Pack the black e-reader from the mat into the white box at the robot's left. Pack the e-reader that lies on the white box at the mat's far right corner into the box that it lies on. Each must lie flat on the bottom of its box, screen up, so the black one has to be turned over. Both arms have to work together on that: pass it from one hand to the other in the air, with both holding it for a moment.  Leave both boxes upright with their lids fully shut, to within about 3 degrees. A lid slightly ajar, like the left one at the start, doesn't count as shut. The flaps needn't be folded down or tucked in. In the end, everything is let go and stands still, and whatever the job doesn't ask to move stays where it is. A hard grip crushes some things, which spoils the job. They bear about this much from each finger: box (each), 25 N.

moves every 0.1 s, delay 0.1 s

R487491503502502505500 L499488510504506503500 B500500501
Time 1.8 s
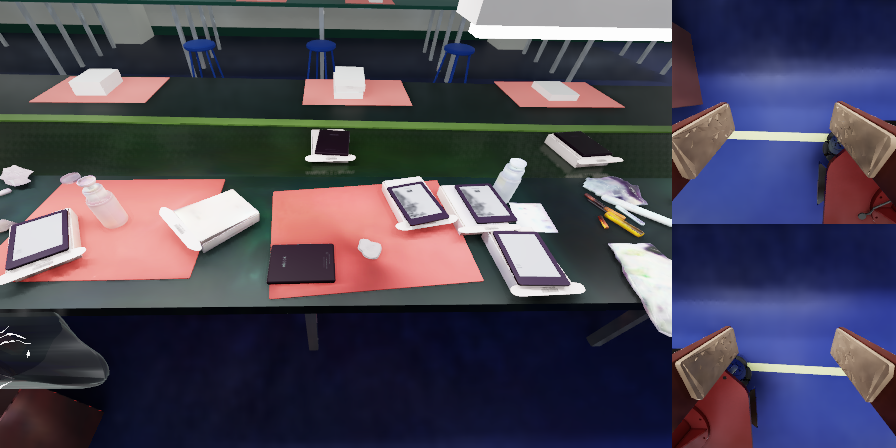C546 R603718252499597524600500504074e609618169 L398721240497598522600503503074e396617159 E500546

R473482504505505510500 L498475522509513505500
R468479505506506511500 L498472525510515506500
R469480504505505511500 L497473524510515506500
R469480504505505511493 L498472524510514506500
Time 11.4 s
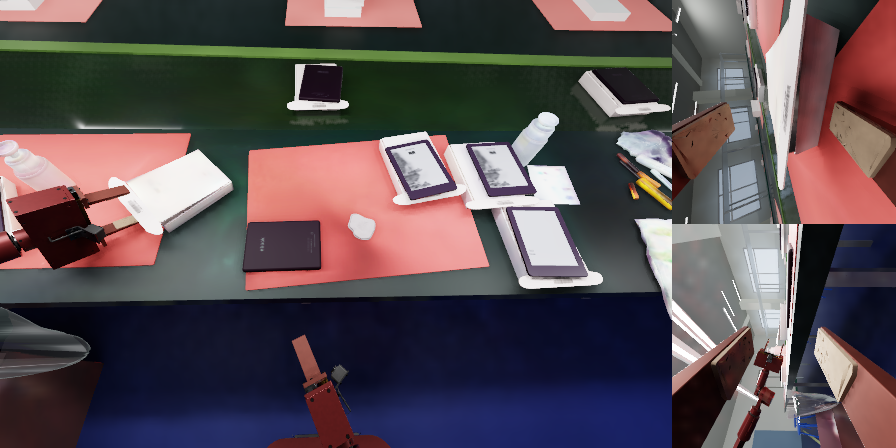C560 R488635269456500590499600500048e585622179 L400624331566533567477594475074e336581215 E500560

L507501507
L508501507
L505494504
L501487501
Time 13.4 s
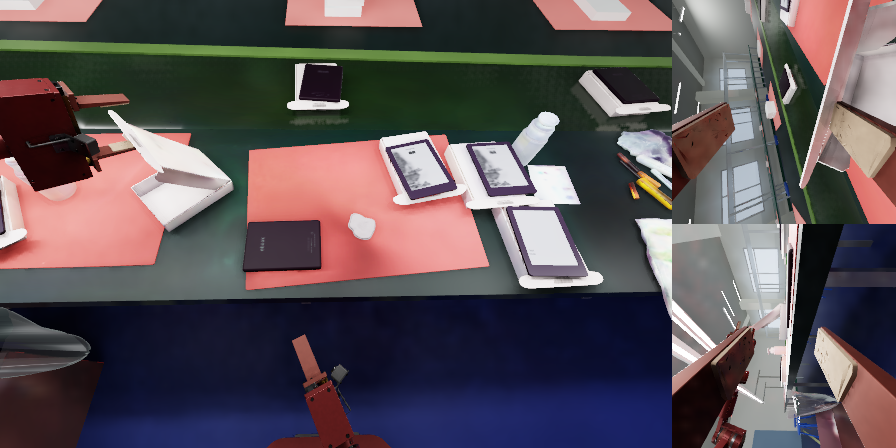C560 R487635269456500590499600500048e585622180 L417585348566534567478594475074e335558236 E500560

L515488513
L511492509
L510494509
L510494509
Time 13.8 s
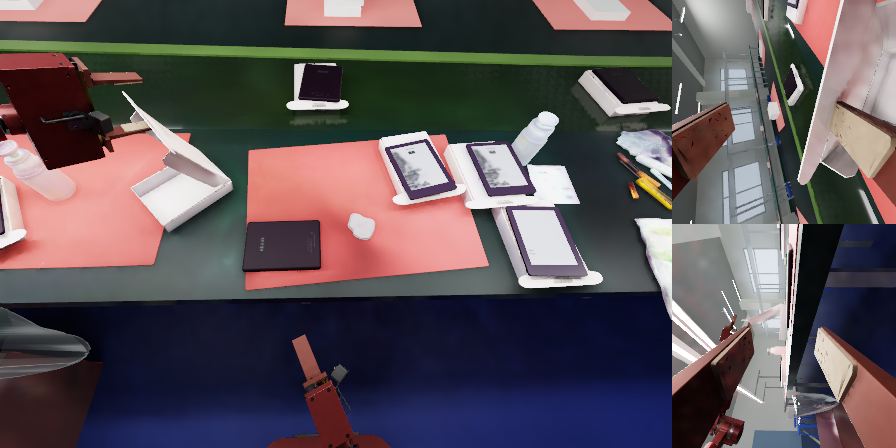C560 R487635269456500590499600500048e585622179 L422580353566533567477594475074e339555242 E500560

L506496506
L497490494
L491484484499500499500
L500479477496498497500
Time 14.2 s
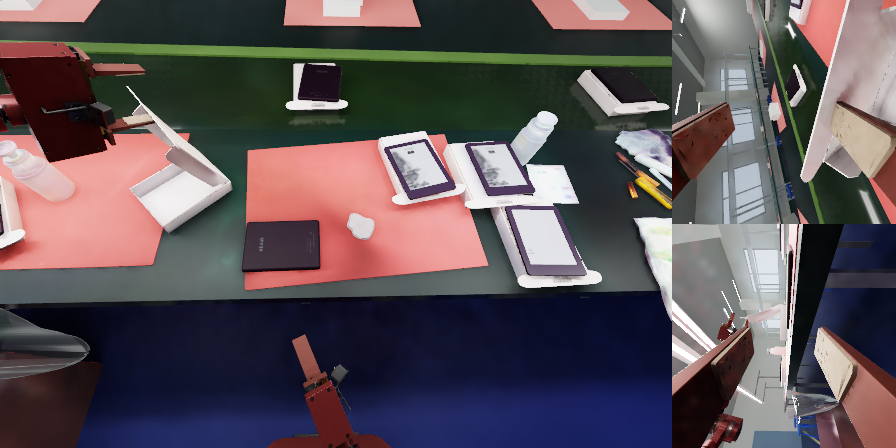C560 R488635269456500590499600500048e585622180 L423577353566533567478594475074e339551243 E500560

L510477472493496494500
L513473471494496494500
L514473471494497494500
L516472471494497494500
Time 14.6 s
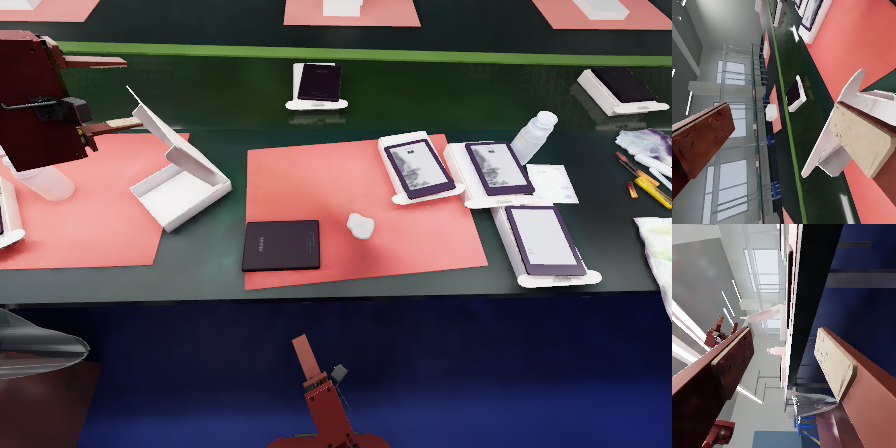C560 R487635269456500590499600500048e585622180 L428567341566534567488593464074e334539238 E500560

L516473471494496493500
L516470471495497494500
L515471471495497494500
L509482484498498497500
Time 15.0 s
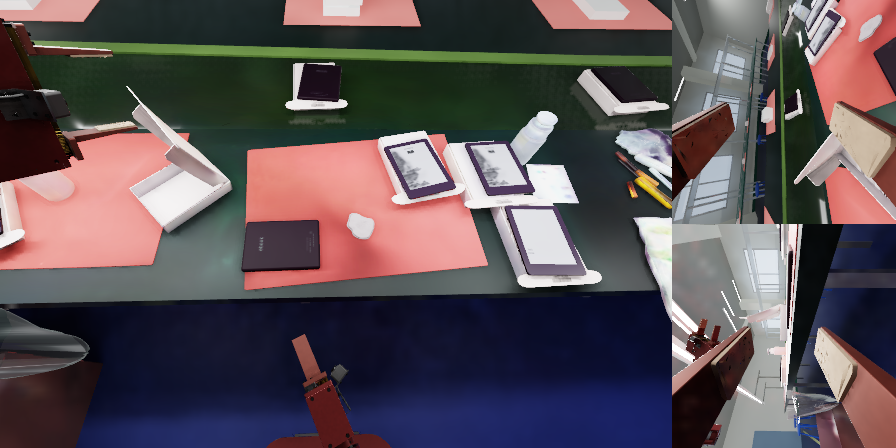C560 R487635269456500590499600500048e585622180 L436557328566535567501588453074e333522235 E500560

L502492497
hold
hold
hold
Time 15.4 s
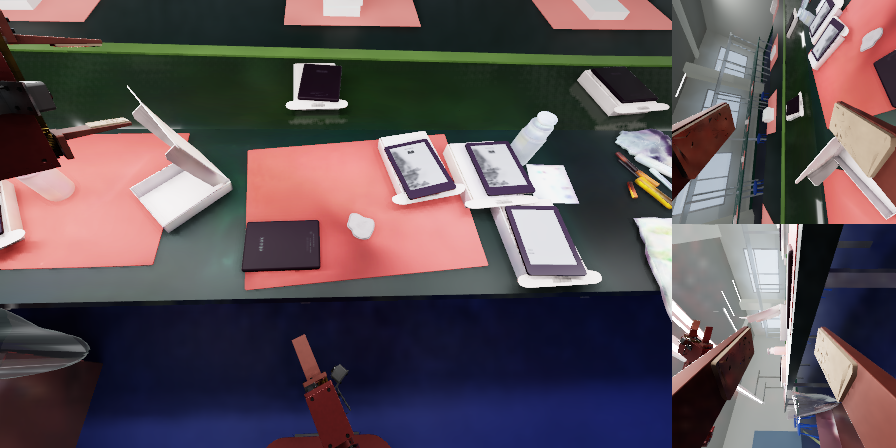C560 R487635269456500590499600500048e585622180 L437553326566534567502588453074e334514234 E500560

L501499502499500499500e501502502
L505495507499499496500e503501506
L510490514499496492500e508499512
L515486521498495488500e513498518
L519483527498494485500e516502523
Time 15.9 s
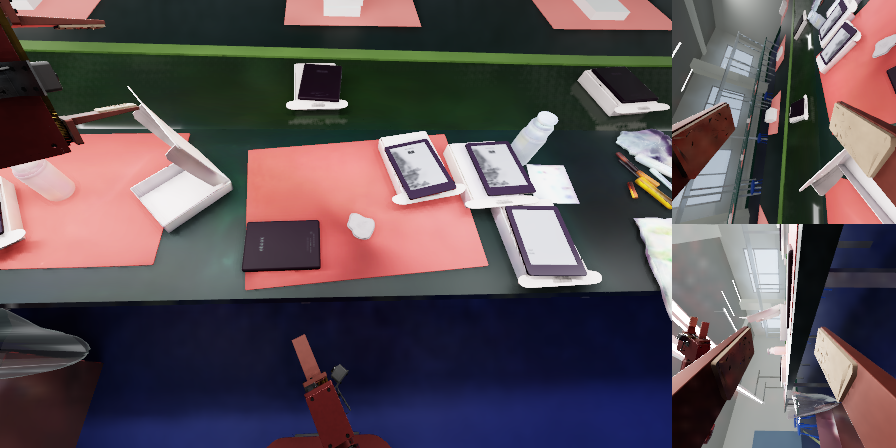C560 R487635269456500590499600500048e585622180 L440549330566528569513587453074e337514237 E500560

L522482531499493484500e521502528
L524482535497490480500e525506531
L523484540495488477500e530511534
L521489542493487475500e533516535
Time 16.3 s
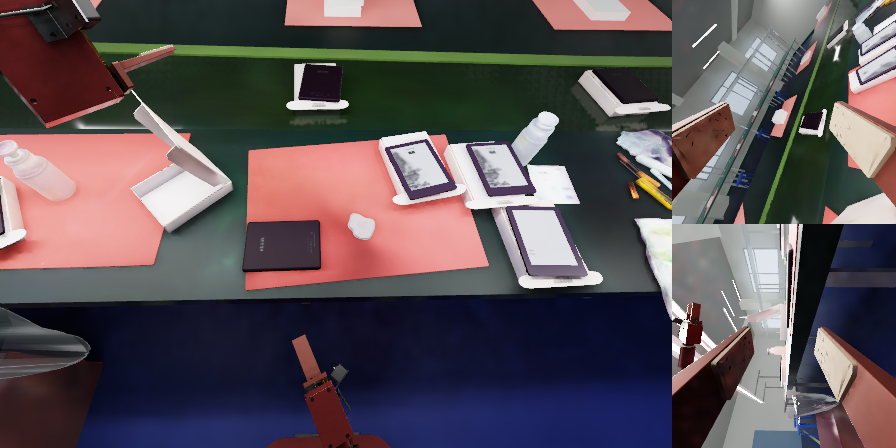C560 R487635269456500590499600500048e585622180 L449541345562512578543578454074e346517250 E500560

L518498543492484474500e537522535
L514509542489482473500e540528534
L509523539486480473500e542534531
L504539533484478474500e545538527
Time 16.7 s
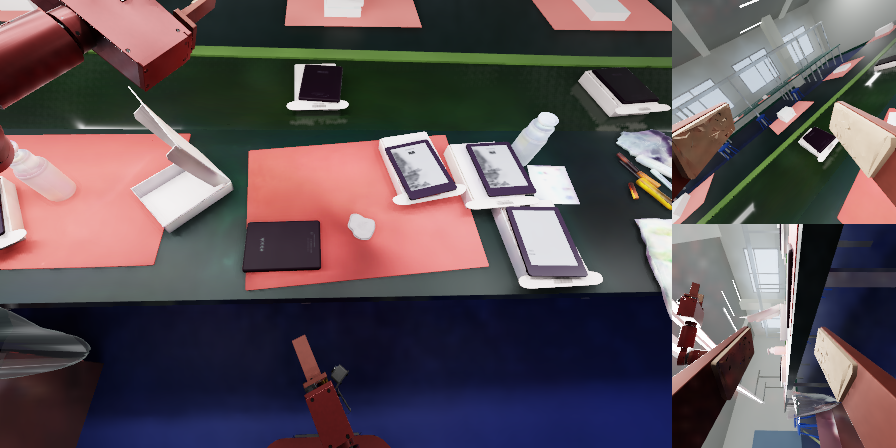C560 R487635269456500590499600500048e585622180 L454540364542501591580547463074e362527264 E500560

L501557523481477475500e546541522
L499572512478475478500e547544516
L499584498475475481500e547545511
L501594482473475483500e546545505
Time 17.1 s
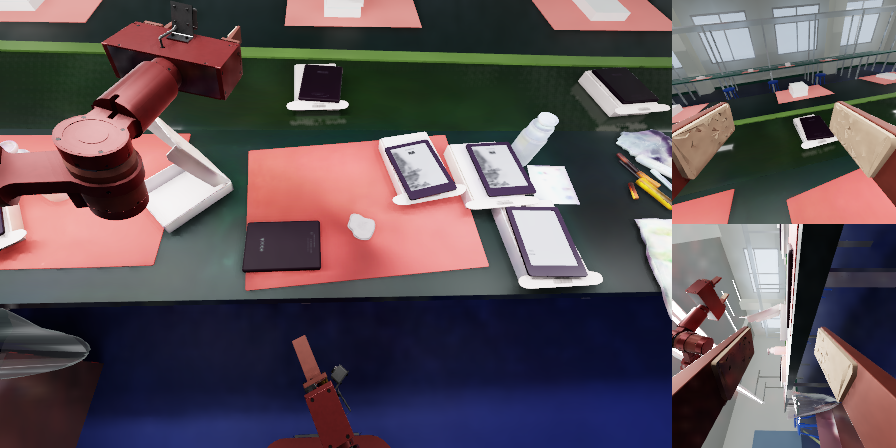C560 R487635269456500590499600500048e585622180 L453566373508519598599506491074e381544274 E500560

L503595468473477487500e544543500
L506594455472479491500e540541495
L507586445472481494500e538537492
L509574441474484496500e532531490
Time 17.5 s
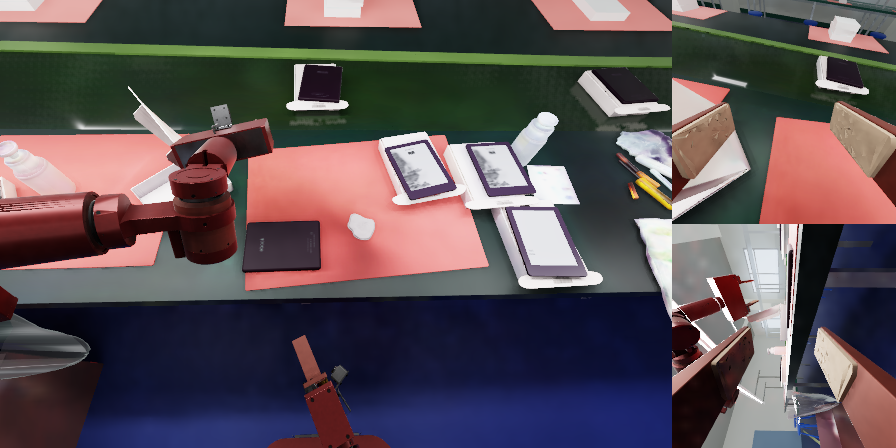C560 R487635269456500590499600500048e585622180 L454605358483557580596490527074e399562274 E500560

L509561443477487497500e527526490
L509545449481491499500e521520490
L507531461486494500500e515515492
L505517477492497500500e508508495
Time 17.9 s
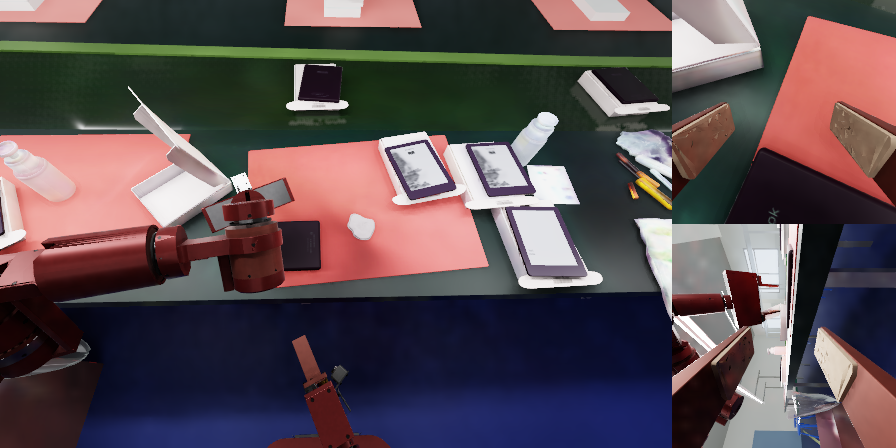C560 R487635269456500590499600500048e585622180 L458629336474580554589498546074e410572270 E500560

L502506492e502503498
L500502498
L500500499
hold
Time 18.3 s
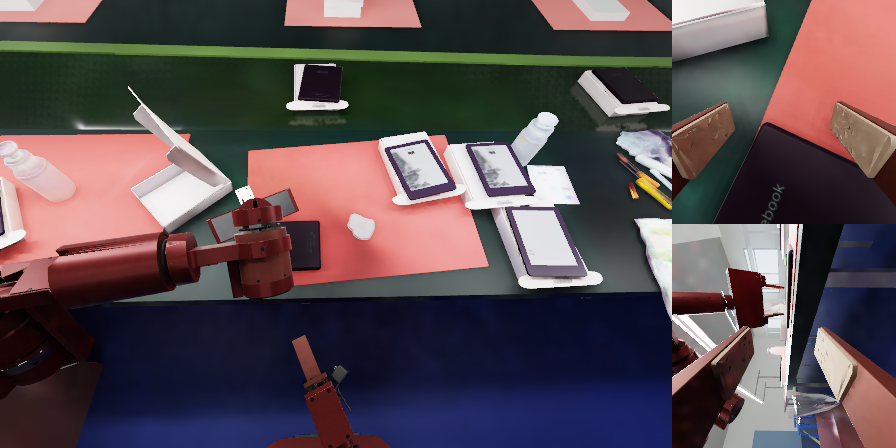C560 R487635269456500590499600500048e585622180 L459632332473582550588500548074e412574269 E500560

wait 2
L500501500
L500502500
L500503500
L500503500
L500503500
L500502500
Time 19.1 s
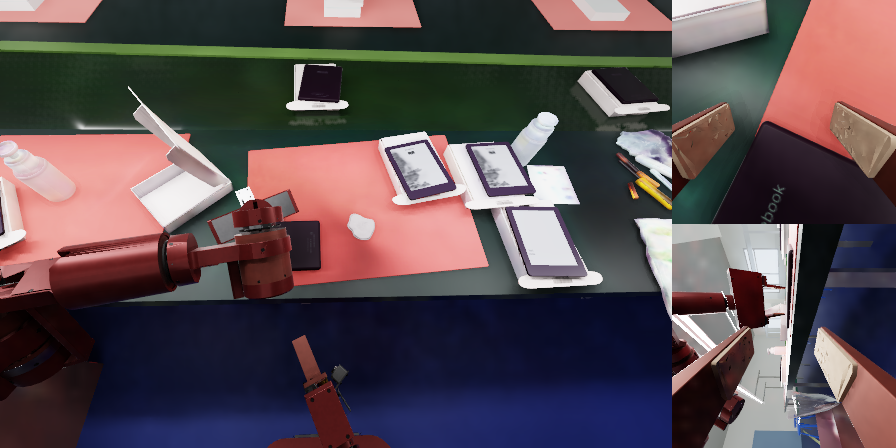C560 R487635269456500590499600500048e585622180 L459633332473582550588500548074e412574269 E500560

L500502500
L500502500
L500502500
L500503500
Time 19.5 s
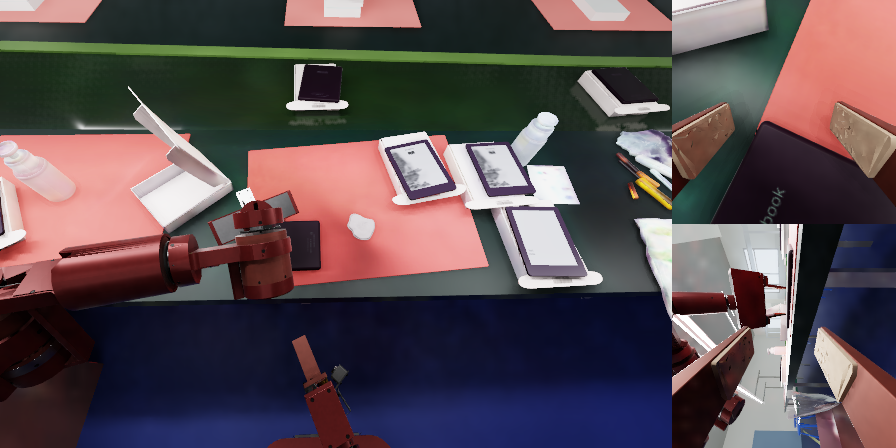C560 R487635269456500590499600500048e585622180 L459634332473582550588500548074e412575269 E500560

L500503500
L500502500
L500502500
L500503500
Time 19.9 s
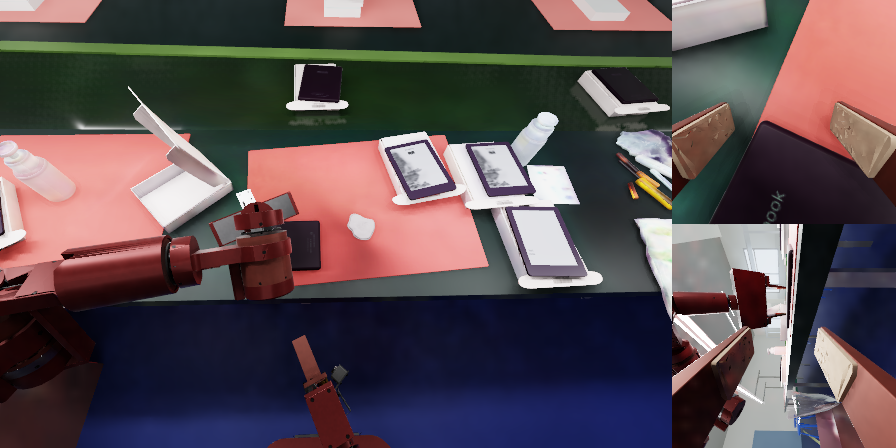C560 R487635269456500590499600500048e585622180 L459635332473582550588500548074e412575269 E500560

L500503500
hold
L500502500
L500502500
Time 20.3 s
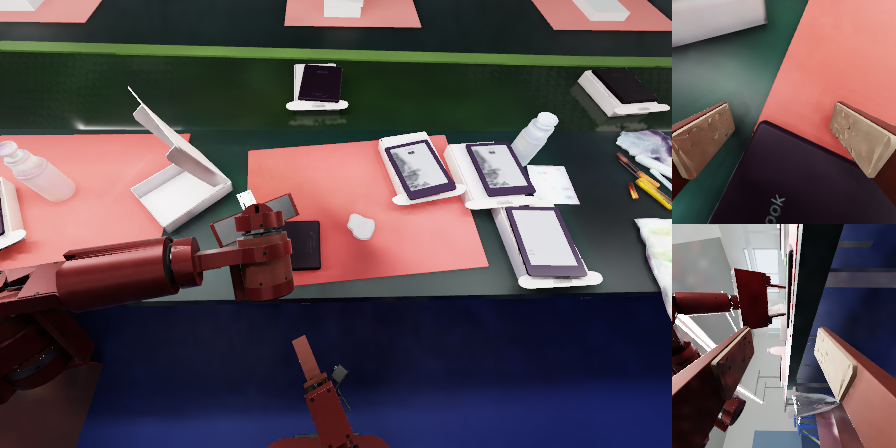C560 R487635269456500590499600500048e585622180 L459635332473582550588500548074e412575268 E500560

L500502500e499496502
L500503500e499496502
L500500500
L500500500
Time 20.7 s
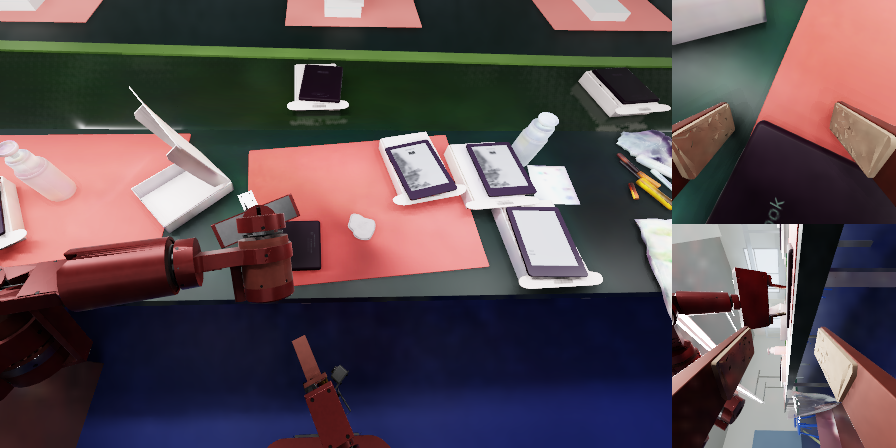C560 R487635269456500590499600500048e585622180 L459636332473582550588500548074e412575269 E500560

hold
hold
L503501497
L507501495
L508501494
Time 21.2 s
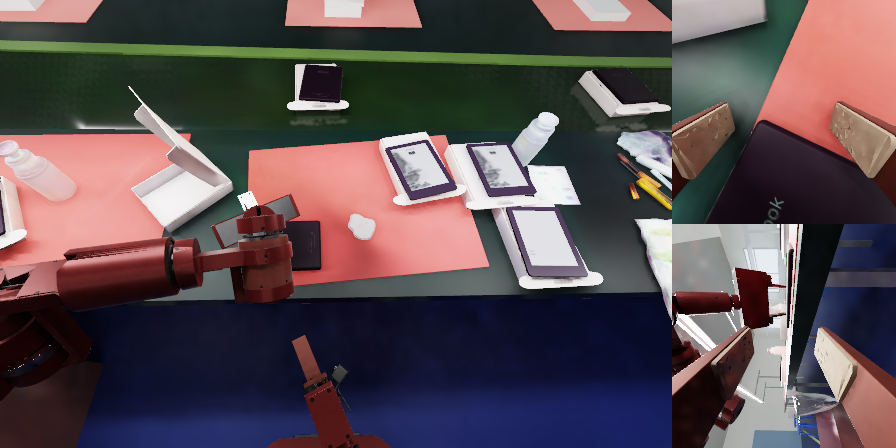C560 R487635269456500590499600500048e585622180 L459636332472582550587500548074e412575269 E500560

L508501494
L507500492
L506501489
L505501489
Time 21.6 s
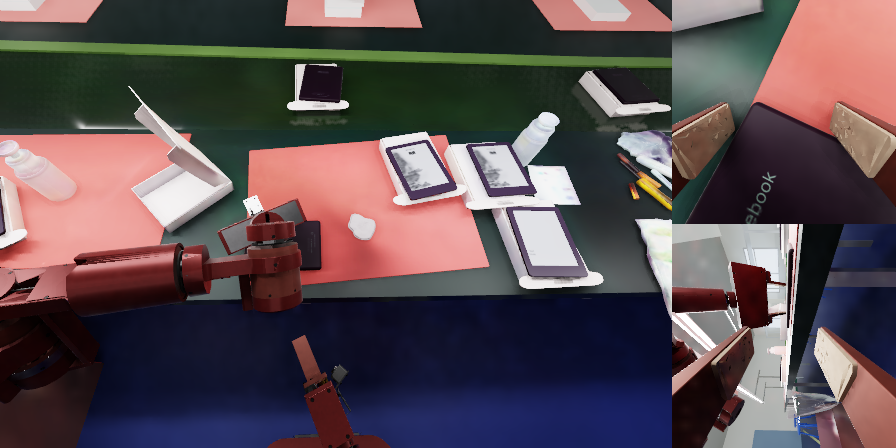C560 R487635269456500590499600500048e585622180 L462636329472582550587500549074e415575268 E500560

L505501489
L506501488
L505501489
L505501489
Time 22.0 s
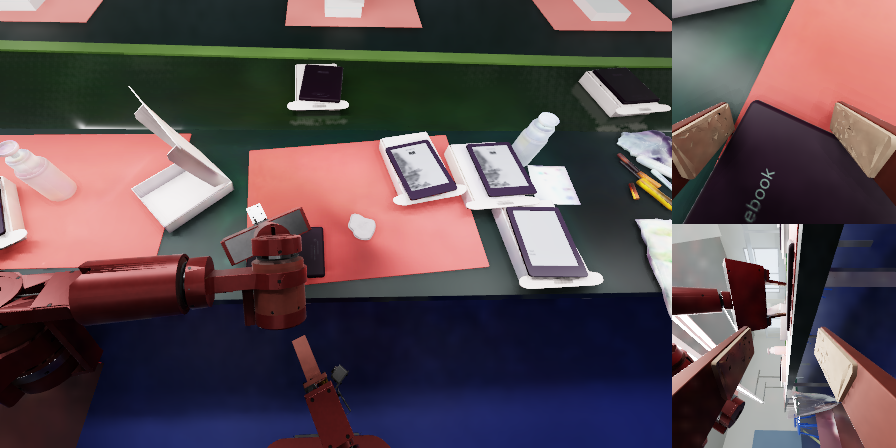C560 R487635269456500590499600500048e585622180 L464636325472582550587500549075e416576268 E500560

L506501488
L506501488e503497501
L505501489e503497501
L505500489
